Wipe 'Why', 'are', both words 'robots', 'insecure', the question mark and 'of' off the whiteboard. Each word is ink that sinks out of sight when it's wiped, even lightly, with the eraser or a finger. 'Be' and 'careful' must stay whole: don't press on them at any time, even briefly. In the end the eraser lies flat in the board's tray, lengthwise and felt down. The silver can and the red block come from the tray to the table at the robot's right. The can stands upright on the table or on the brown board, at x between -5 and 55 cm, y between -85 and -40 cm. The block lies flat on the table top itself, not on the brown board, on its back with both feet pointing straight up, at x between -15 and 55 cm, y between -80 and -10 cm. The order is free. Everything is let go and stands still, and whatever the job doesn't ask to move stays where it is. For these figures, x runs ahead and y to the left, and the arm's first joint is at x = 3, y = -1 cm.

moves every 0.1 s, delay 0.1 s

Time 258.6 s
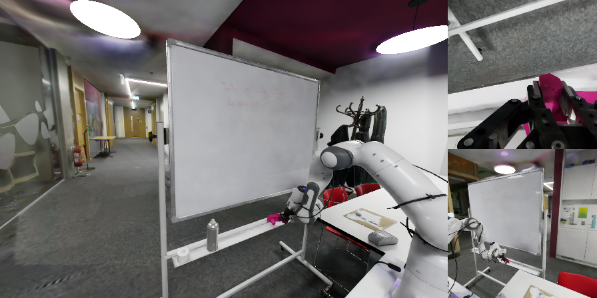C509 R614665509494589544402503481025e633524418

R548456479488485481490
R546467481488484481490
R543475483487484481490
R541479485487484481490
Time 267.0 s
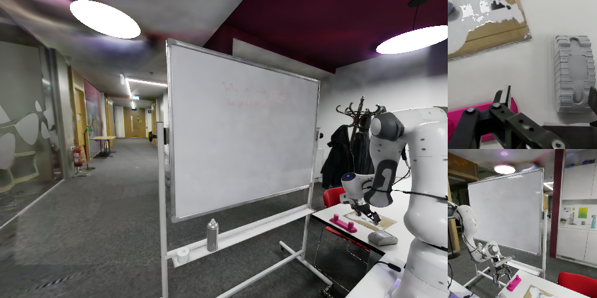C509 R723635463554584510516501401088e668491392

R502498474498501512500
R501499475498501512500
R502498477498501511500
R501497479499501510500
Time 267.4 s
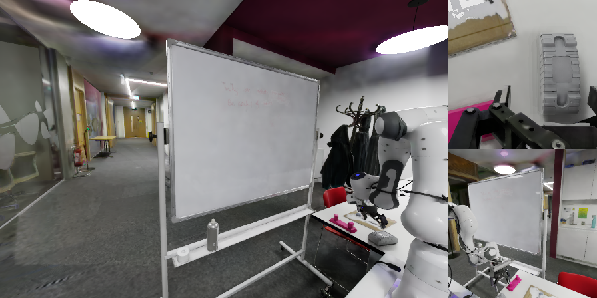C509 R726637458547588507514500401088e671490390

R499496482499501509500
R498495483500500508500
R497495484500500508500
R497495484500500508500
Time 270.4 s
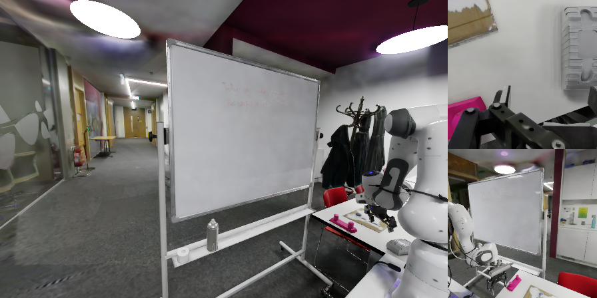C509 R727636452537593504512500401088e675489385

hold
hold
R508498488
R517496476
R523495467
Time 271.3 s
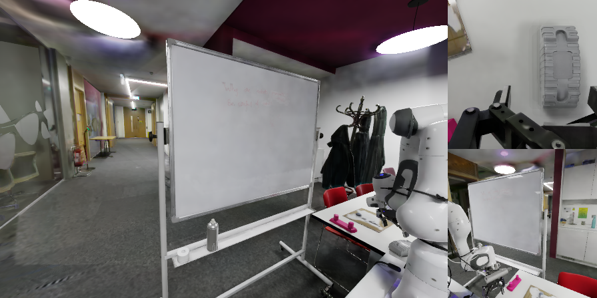C509 R738636441540592501511497401088e678488383

R510516482504498503500
R508527491503499502500
R509535495
R511536500
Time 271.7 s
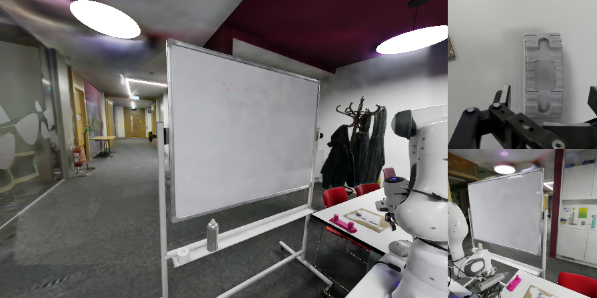C509 R742639435538592504511500401088e680490385

R512534503
R512530504
R508521503
R507516503
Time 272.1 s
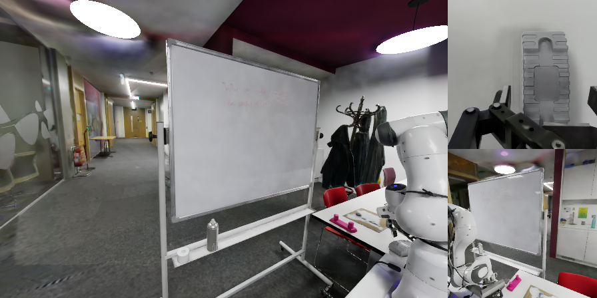C509 R746649435538592504510500401088e681498400

R504513503
R503511503
R504510501
R505509499
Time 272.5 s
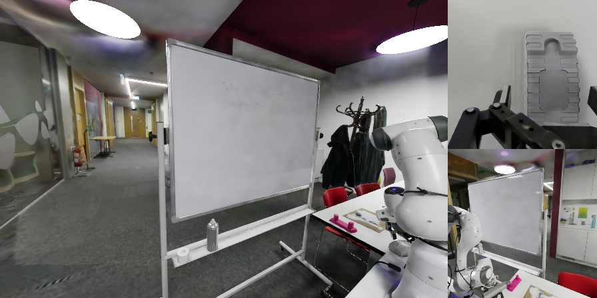C509 R747653436538592504511499401088e683502405

R505509499
R504508499
R503505499
R502503498
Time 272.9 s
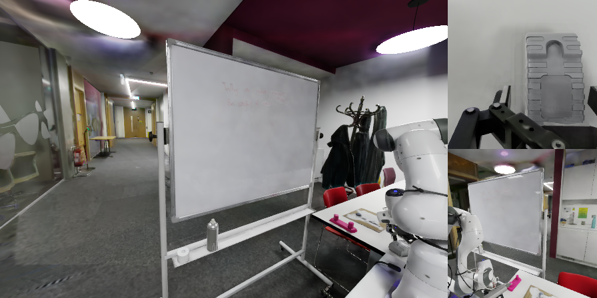C509 R748655436538592504511500401088e686503405

R501501498
R500500498
R500499497
R500499497
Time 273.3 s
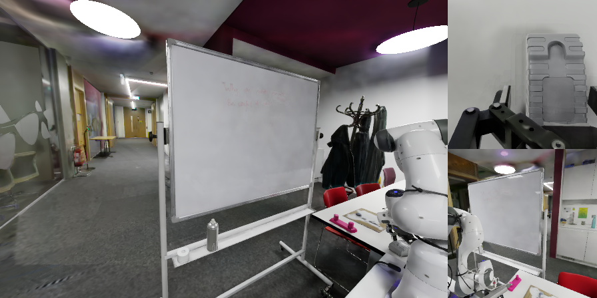C509 R748656436538592504511500401088e687503406

R500499497
hold
hold
hold
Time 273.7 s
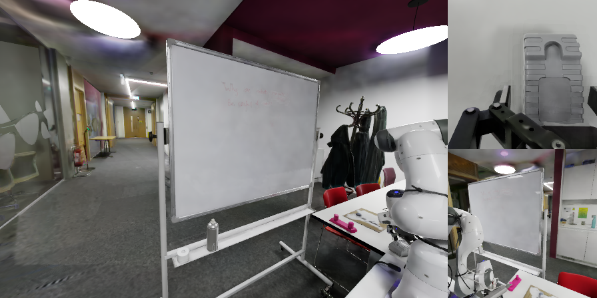C509 R748656435538592504512500401088e688503406

hold
R499499501
hold
R499499501500500501460
R499499500500500501460
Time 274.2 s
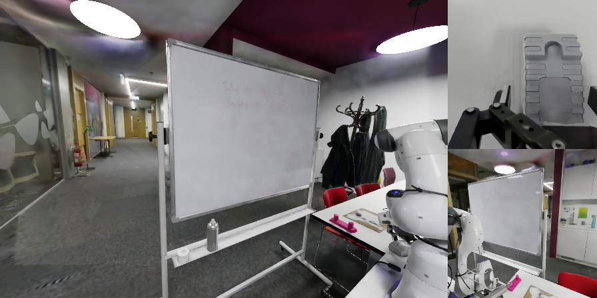C509 R748656435538592504512500401085e688503406

R499499500500500501460e500499499
R500499500500500500460
R500499500500500500460
R500499499500499500460
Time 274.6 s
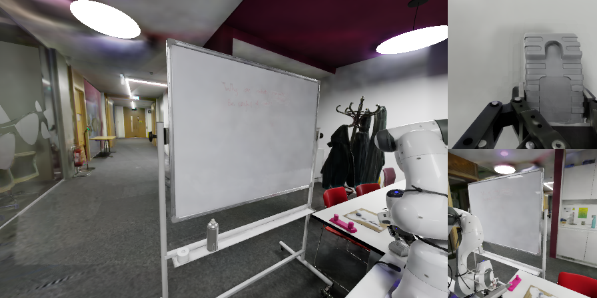C509 R748656435538593504511500401056e688503405

R500499499500499500460
R500499499500499500460
hold
hold
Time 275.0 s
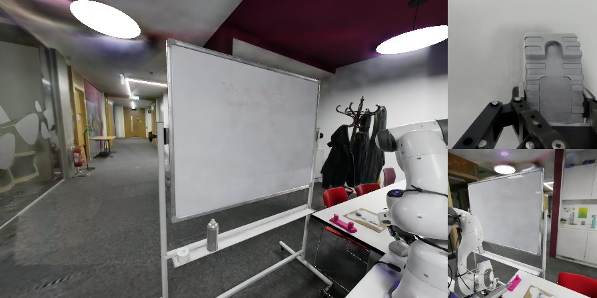C509 R748656435537593505512500401056e688503405

hold
hold
R502479501502506494490
R504459503505512489490
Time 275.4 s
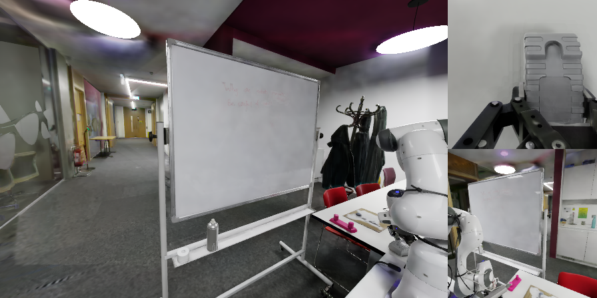C509 R748656436537593505511500401056e688502404

R497438506507518488490
R485425508508521490490
R465424507506521499490
R449428504504521507490
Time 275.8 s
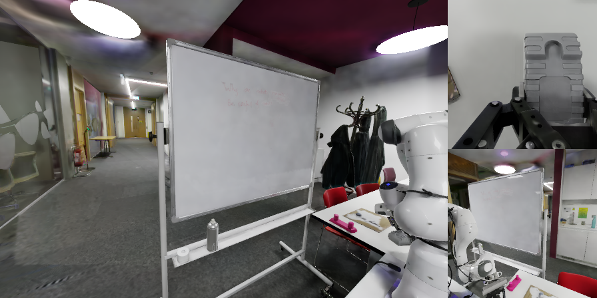C509 R750637441550586502492507401056e680492389

R437435502502519515490
R431440504502518519490
R429444507502517521490
R430446510502516521490
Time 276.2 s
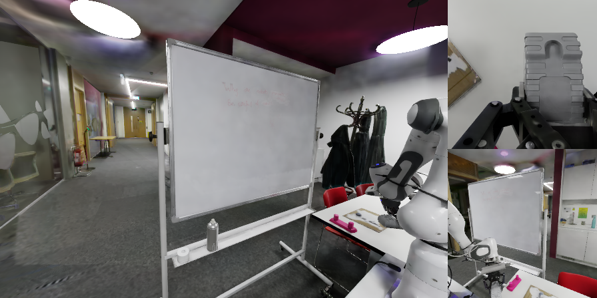C509 R733619443537593494470505405056e678484364

R431447513501516521490
R435446516501517520490
R438445520501517520490
R439445522501518519490
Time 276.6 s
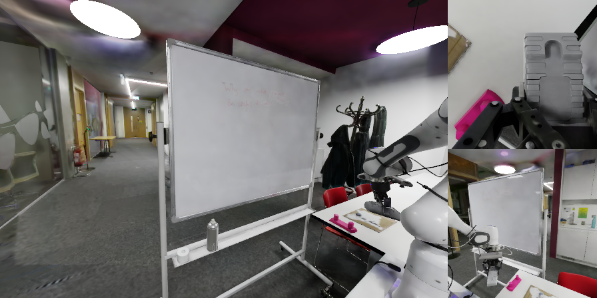C509 R712603445514598490454498411056e679484349

R440446523500518519490
R440446524500520519490
R440446525499520518490
R440446526498521518490
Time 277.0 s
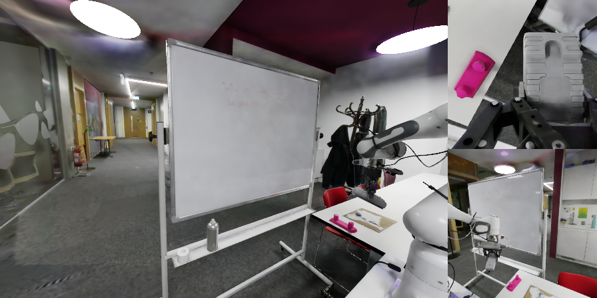C509 R694588450492599491443488419056e681485343

R440446527498521518490
R440446528497521519490
R440446528497522519490
R440445528496522519490
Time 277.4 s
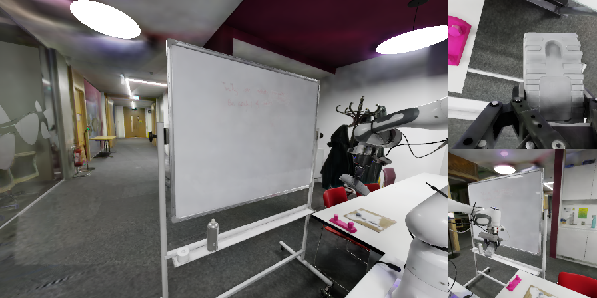C509 R678574454472596493434476429056e682485342

R440445528495522519490
R440445529495521519490
R441446530495521519490
R441447530494521519490
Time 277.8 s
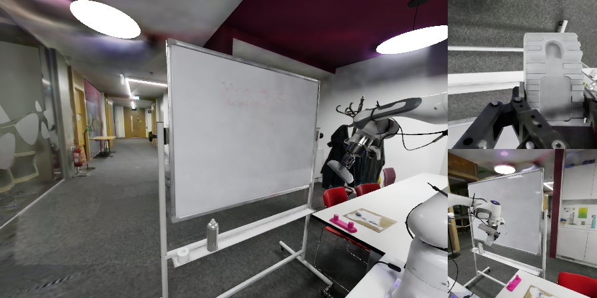C509 R660557460452588499429460442056e682485342

R440447530494521520490
R440447530494521520490
R440447532494522520490
R441447534494522520490
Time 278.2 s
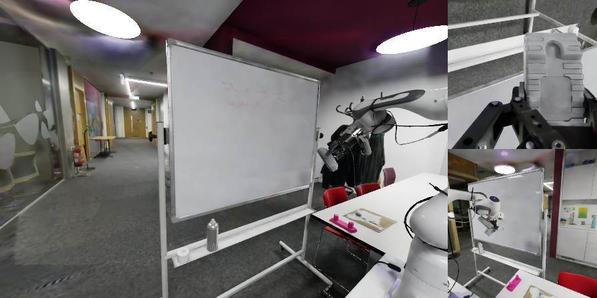C509 R642541466434575506431443456056e683485342

R441448534494522521490
R441449535493522521490
R442449535493522522490
R442450535493521522490
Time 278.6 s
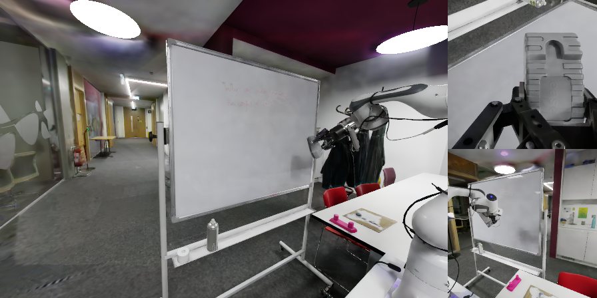C509 R623522474421557520439426471056e683486341

R442450535492521522490
R442451535492521522490
R442451535492520523490
R443451536492520523490
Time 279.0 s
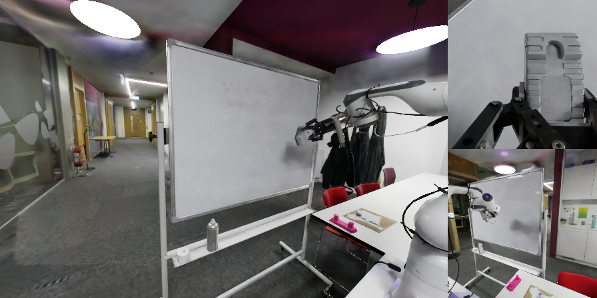C509 R606506480414539533453413482056e682485342

R443452537491520523490
R443453539491520523490
R441454541491520523490
R439455542491519523490
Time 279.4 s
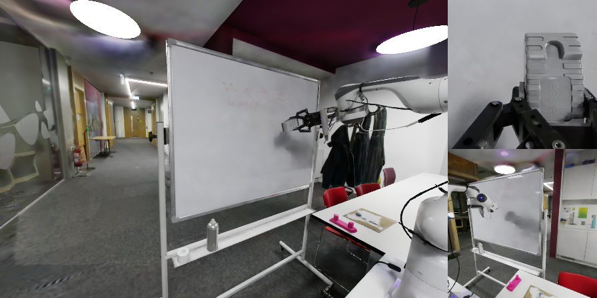C509 R590489486414520548473404491056e680484345

R438455544490519523490
R438455545490519523490
R453471539492514516490
R469487533493509510490
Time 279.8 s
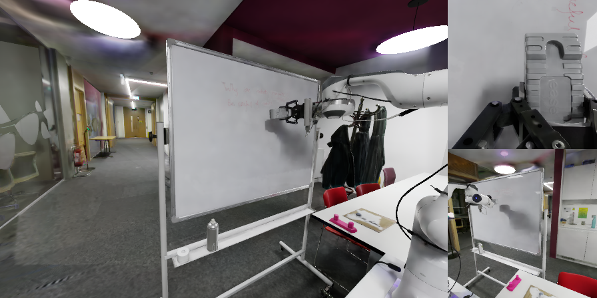C509 R575474492420504560493400498056e673483352

R483499528495506505490
R492503523495504504490
R494504519496503503490
R494505517496503503490
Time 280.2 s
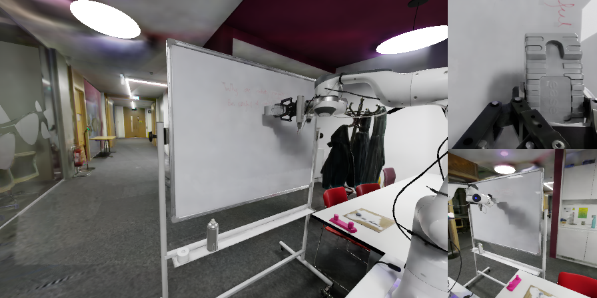C509 R572473495422503562496400500056e669483356

R494506515496503502490
R493505510497502501490
R494502505
R497500501
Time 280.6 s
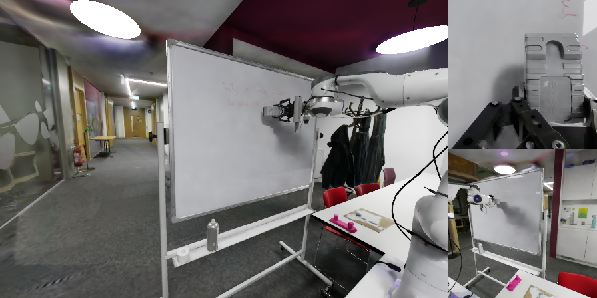C509 R571474499423504564497400503056e667483359

hold
R503499498
R503499498
R502500497
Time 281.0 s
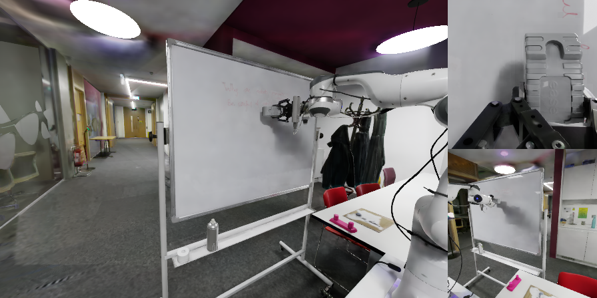C509 R570474500424504565498400503056e666483359

R501500497
R501500496
R501500496
R501501497
R500502497
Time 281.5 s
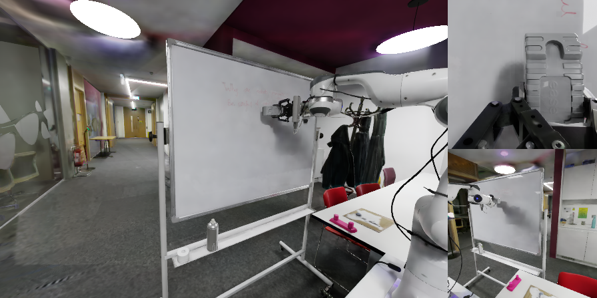C509 R571473499424503565498400503056e666483359

R500503497
R500503498
R500503498
R500502498
R500502498
